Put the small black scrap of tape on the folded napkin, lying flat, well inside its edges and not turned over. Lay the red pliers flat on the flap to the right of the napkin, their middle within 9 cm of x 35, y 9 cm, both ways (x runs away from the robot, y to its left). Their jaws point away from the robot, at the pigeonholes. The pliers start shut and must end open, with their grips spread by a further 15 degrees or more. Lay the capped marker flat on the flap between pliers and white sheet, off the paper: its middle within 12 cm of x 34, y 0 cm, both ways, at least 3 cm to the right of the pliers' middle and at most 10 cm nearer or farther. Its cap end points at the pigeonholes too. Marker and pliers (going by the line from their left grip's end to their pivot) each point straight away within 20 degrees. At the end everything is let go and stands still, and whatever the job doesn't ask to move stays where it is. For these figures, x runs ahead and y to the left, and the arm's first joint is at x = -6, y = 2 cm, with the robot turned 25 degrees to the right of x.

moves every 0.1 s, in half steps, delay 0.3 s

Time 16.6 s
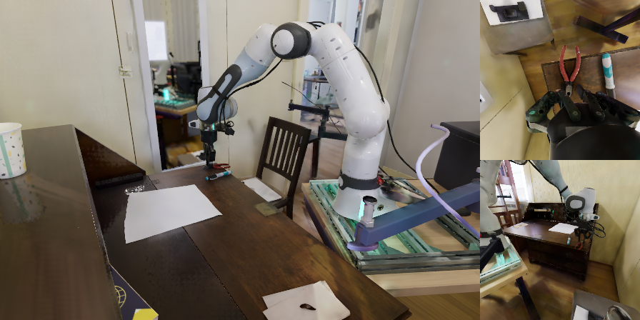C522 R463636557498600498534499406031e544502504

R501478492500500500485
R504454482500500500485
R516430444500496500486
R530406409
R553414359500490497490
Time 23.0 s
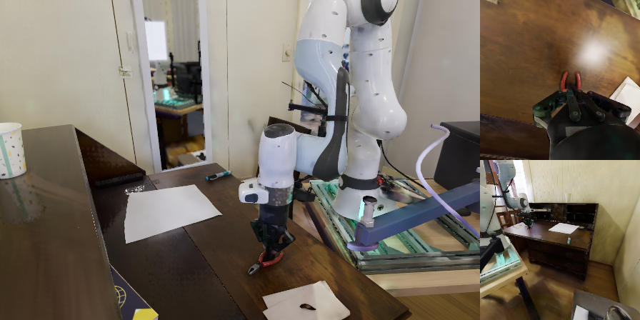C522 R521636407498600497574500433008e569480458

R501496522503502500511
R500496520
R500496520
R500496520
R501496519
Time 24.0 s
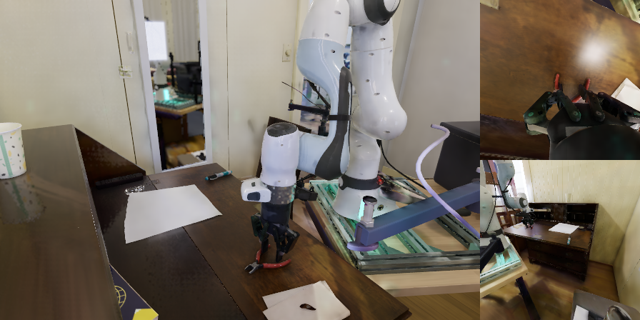C522 R521636409497600497573501432042e570479459

hold
hold
R500498497502498499490
R499496496500498500490
R496470501500498500493
R493444508
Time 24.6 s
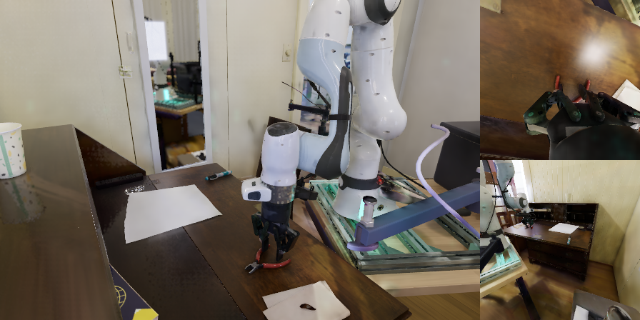C522 R522636410497600498573501432041e571479459

R478430551500502500500
R464426596
R452446641501504504500
R447470672501506504500
R446488683500508503500
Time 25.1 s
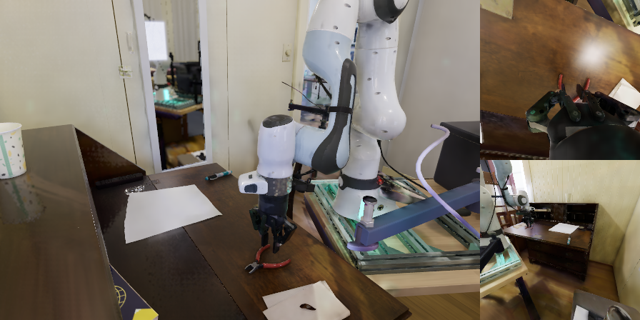C522 R520630413499600498574500432032e577477460

R446500683498508501500
R444504677497506500505
R440504672497506500505
R437504672497506500505
R431506670497506500500
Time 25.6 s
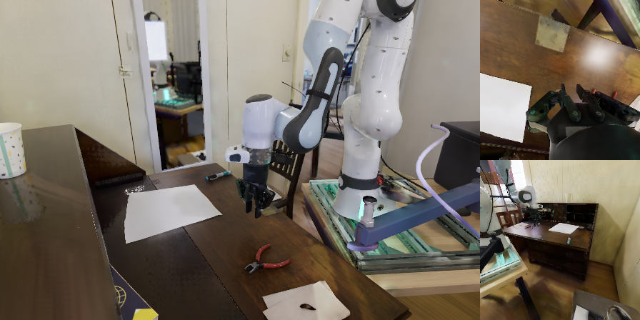C522 R509624445497600499571502430033e586474467

R426510670499506498500
R423516673
R420520675499504496500
R418522679499504496500
R416524683499506496500
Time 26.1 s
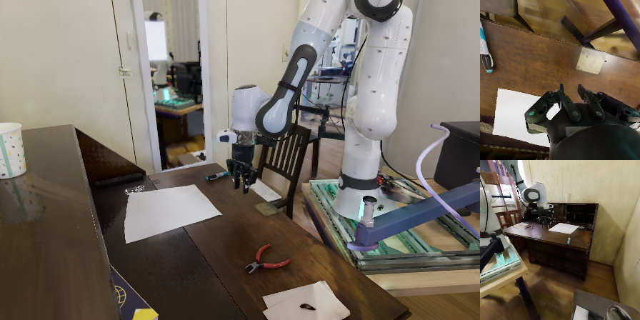C522 R499623479495600498568502427038e582474473

R416526683499506496500
R416528677498506497505
R417530672498504497505
R427532637
R437532608498504497500
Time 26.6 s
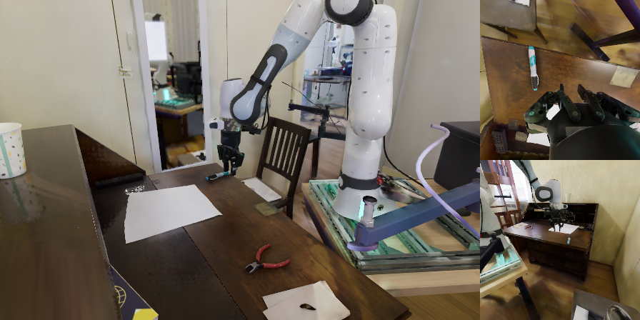C522 R488622513496600499565502424039e571478482

R453532561
R465530530
R475526510
R482522503
R484520502
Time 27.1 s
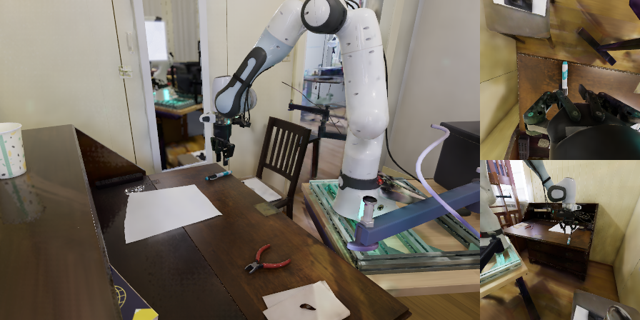C522 R479623535497600499564501423043e561484490

R487520502
R487520502
R491516501
R493510500
R496502501
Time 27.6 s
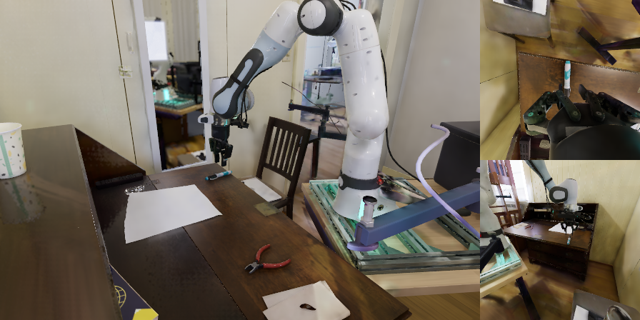C522 R478624536497600498563501423043e559485491

hold
R500494500
R503496500
R504496499
R504496499
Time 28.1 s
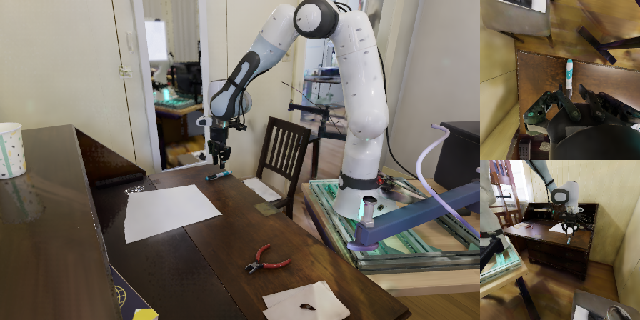C522 R476626536498600498563500423043e557487492

R504496499
R504496499
R504496499
R504496499
R505522496501496502500
R504550495501494502500
R502566493501494502500
R498576497501494502500
R493562498
R490544500
R487526502
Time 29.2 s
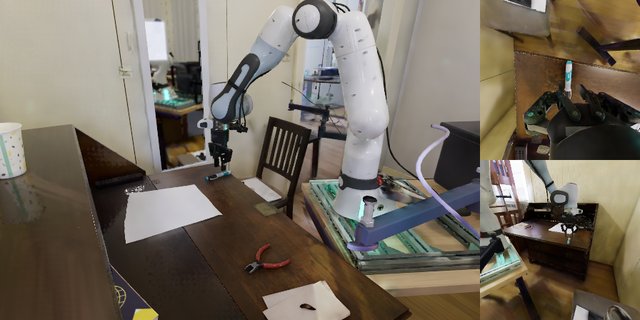C522 R478630535498600498565499424043e556487492

R484516502
R484514502
R487514502
R492514503500500503460
R494512505500500503460
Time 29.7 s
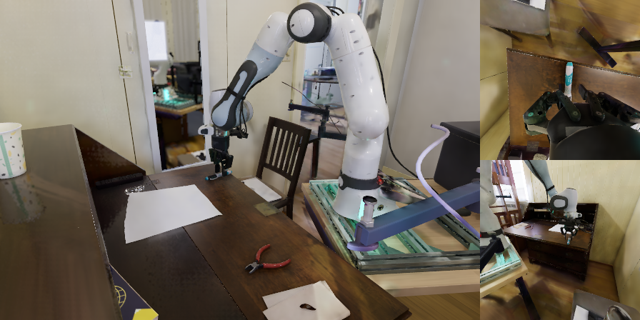C522 R478635535498600498566500425043e553490494

R494510505501500502460
R496508505500500500470
R499482496500500500480
R502458486500500500482
R514440445500502500482
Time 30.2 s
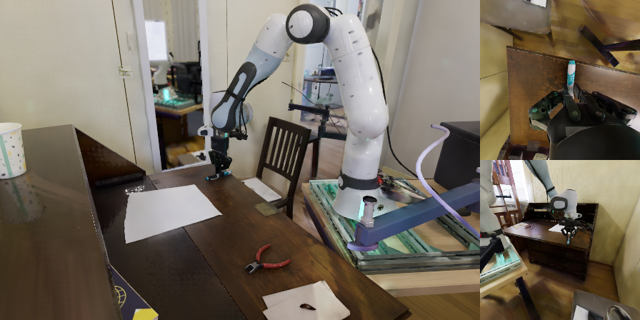C522 R477636535497600498566501425019e552490494

R529424404499504498482
R549432357500508497490
R567446324499510496490
R582462311501510494490
R586472313502510496490
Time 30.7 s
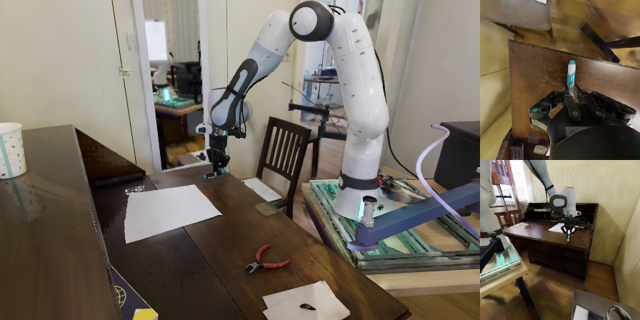C522 R475632530495600498566502425018e555488491

R585476321503512498490
R581478327504512499490
R578478329506512501490
R576480333506512501490
R575480334506512501490
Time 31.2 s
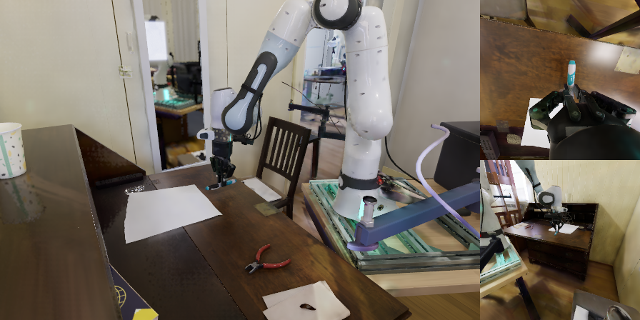C522 R483628495497600496562498422018e564481480

R574480337504512502490
R571482339504512502490
R569484340504512502490
R564490354506512501490
R559498370507512502490
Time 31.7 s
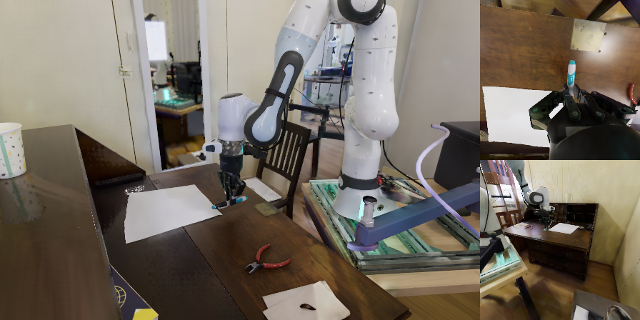C522 R493628461498600496557498418018e572477471

R544522411505508504490
R533544444505506504490
R523554478504504502490
R516556495
R511540502
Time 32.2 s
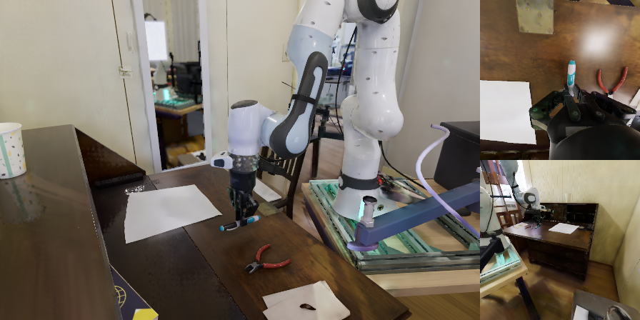C522 R501628433497600497554499416018e574477465

R508524507
R504508505
R502502506
R504502505
R504502505
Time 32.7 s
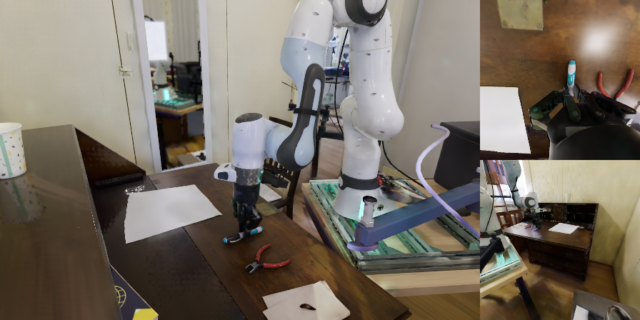C522 R503635431497600497553499415018e567479464

R504502505
R504502505
R504502505
R504502505
R504502505
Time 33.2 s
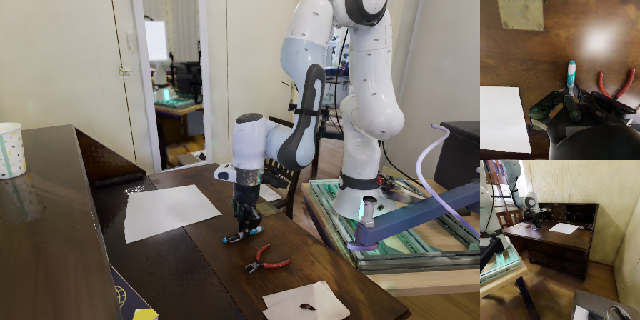C522 R503635431496600498553500415018e567479464

R505502504
R504502505
R505504504
R505506504
R505508504
R505508504
R505508504500502497520
R505508504500502497520
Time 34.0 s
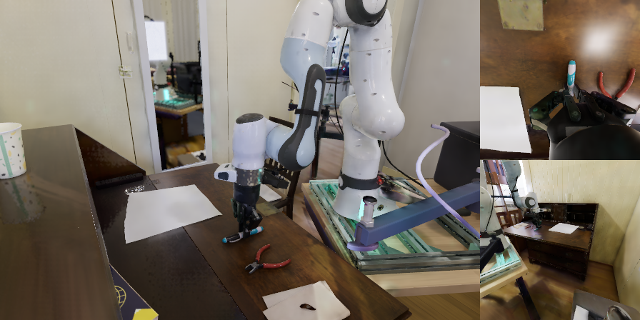C522 R503635431496600498552501415018e567480464

R505482504500502497520
R503452500499500498512
R504408495500500500511
R506370491502498499509
R513336481502496499535
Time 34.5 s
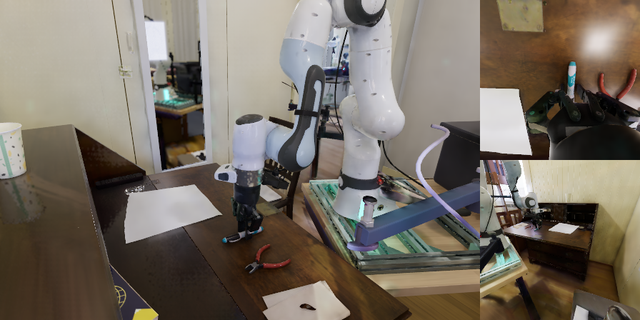C522 R503636431497600498552500414037e568479464

R520316473502496499528
R527336473500496500538
R531364475500496500529
R531416485499496498520
R529454492499496496511
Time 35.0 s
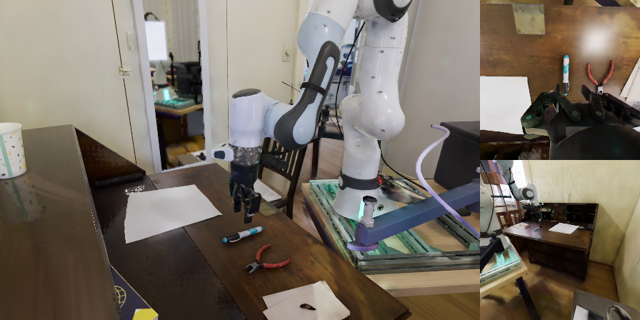C522 R502616428496600498550500414060e584475465

R524480495499496496500
R522490496498496494500
R522492496498496494500
R522492496498496494500
R518490497
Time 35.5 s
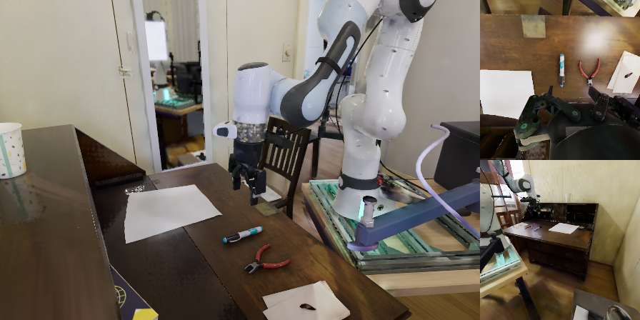C522 R503603426494600499551502414085e597473467

R510490500
R504490502
R501494504
R499498506
R500502503
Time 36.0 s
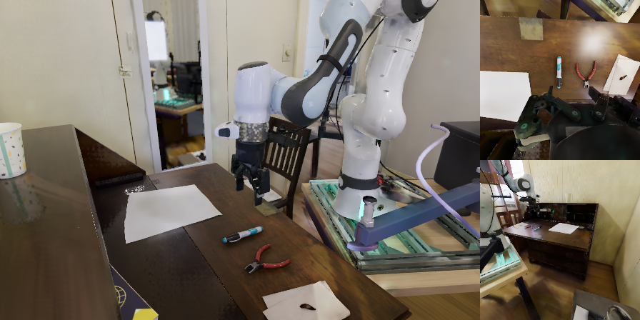C522 R505602425497600498552500415085e598473467

R500504503
R501504502
hold
hold
hold
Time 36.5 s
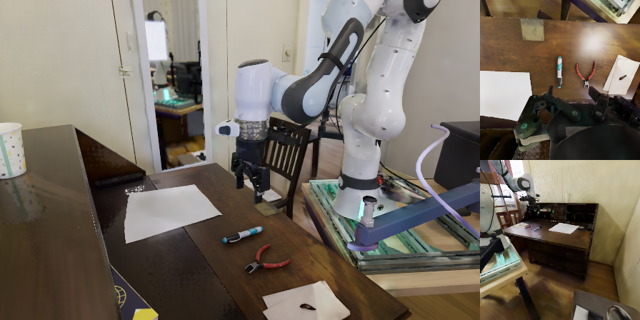C522 R506602425497600498552500415085e600473467

hold
hold
hold
hold
hold
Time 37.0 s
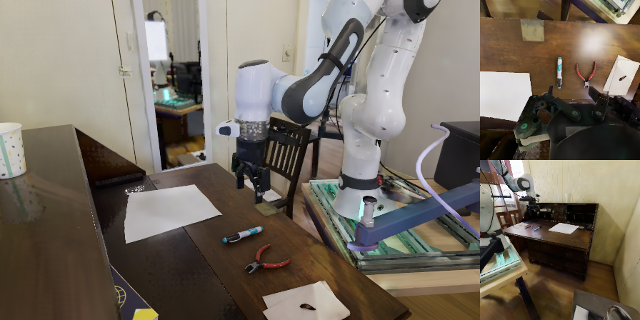C522 R506602425497600498552500415085e600473467

hold
hold
hold
hold
hold
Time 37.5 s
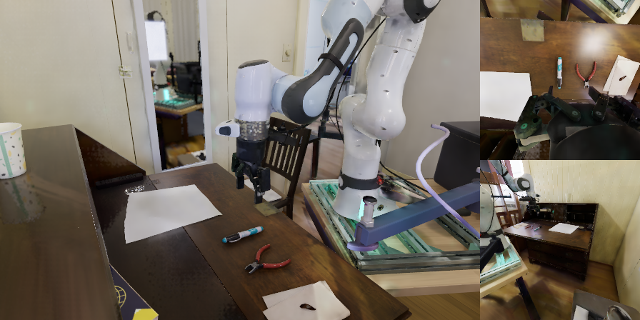C522 R506602425497600498552500415085e600473467

hold
hold
hold
hold
hold
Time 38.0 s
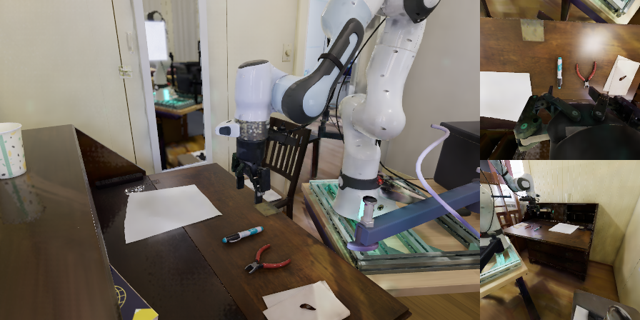C522 R506602425497600498552500415085e600473467

done
